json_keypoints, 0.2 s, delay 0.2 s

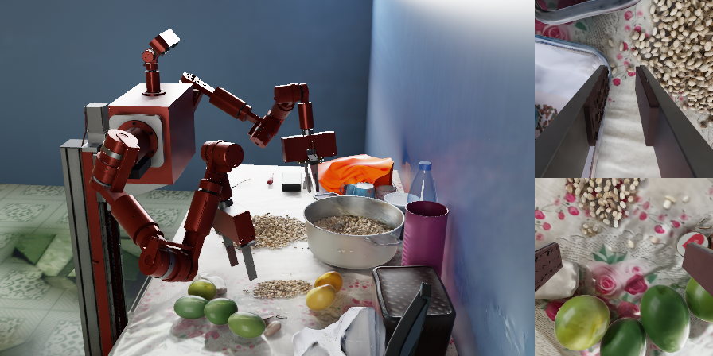R 317 -420 94, 22 2 -98, 56 -82 11, 94. L 469 79 117, 13 -16 -98, -95 -31 -7, 19. Camera 521 -1775 826, -10 93 -34, 99 10 0
{"right": {"points": [290.9, -422.2, 210.9, 285.5, -373.5, 87.5, 349.4, -467.0, 100.4]}, "left": {"points": [454.0, 98.0, 234.9, 450.6, 72.7, 116.0, 487.9, 84.8, 118.8]}}

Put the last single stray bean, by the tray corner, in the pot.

{"right": {"points": [291.0, -422.3, 210.8, 285.4, -373.6, 87.4, 349.3, -467.1, 100.2]}, "left": {"points": [460.4, 96.0, 151.8, 443.4, 81.3, 32.2, 481.7, 91.7, 32.1]}}
